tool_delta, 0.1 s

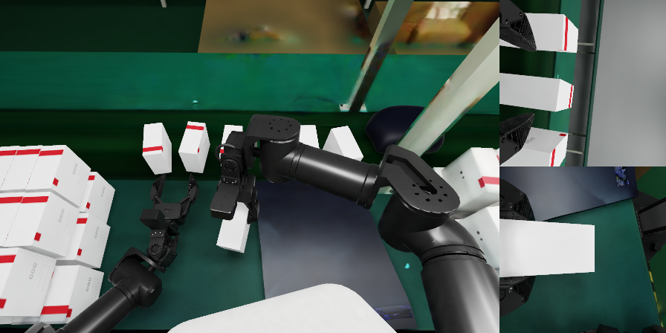R -36 711 239, -4 96 -27, -98 2 22, 60. L -230 747 403, 3 2 100, 100 -8 -3, 83. Camera 856, 0 87 50, 100 0 0

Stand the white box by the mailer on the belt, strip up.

R448498456503457499489 L500500500500500500501
